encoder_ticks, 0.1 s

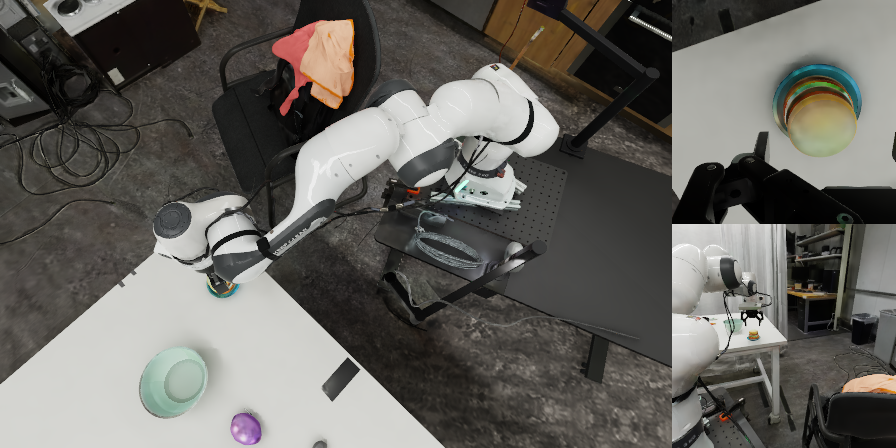R joints 53 56 -8 -57 7 117 -9, 606 -521 103, 7 -4 -100, 58 81 1, 88. Camera 679 -147 1062, -32 -14 -94, -42 91 0
2655,2682,1962,1394,2131,3376,1944,88

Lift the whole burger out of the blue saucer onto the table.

2653,2692,1960,1411,2132,3365,1950,88
